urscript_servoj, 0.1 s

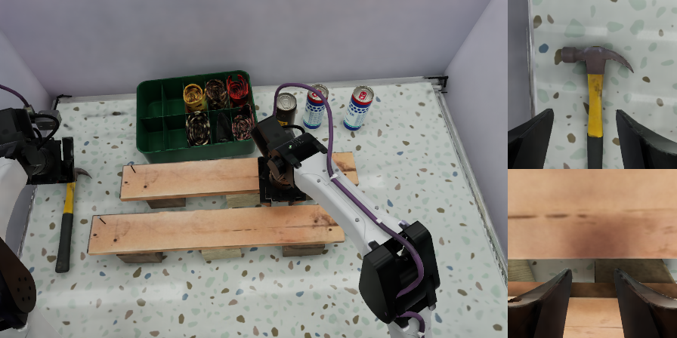R joints 32 129 115 -62 6 28, 395 -51 72, 25 5 -97, 8 -100 -3, 41. L joints 19 114 90 -35 -2 13, 440 475 84, 47 21 -86, 16 -98 -15, 61. Camera 49 -7 872, 47 2 -88, 2 -100 -1
servoj([0.5653, 2.2565, 2.0071, -1.0786, 0.1022, 0.4801]) # right
rq_move(133) # right
servoj([0.3380, 1.9863, 1.5649, -0.6068, -0.0370, 0.2314]) # left
rq_move(74) # left

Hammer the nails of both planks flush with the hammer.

servoj([0.5788, 2.1937, 1.9550, -1.0848, 0.1320, 0.4791]) # right
servoj([0.3233, 2.0111, 1.5643, -0.5784, -0.0721, 0.2250]) # left
rq_move(77) # left
